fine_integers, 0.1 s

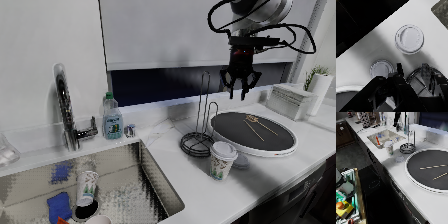R 542 124 287, -35 21 -91, 55 83 -2, 30. Camera 135 556 462, 84 -36 -41, -37 -93 4
54200,12404,28654,-7923,-26083,-1453,3042

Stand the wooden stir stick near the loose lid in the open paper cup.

55916,5156,24701,-6970,-27769,-1094,3023
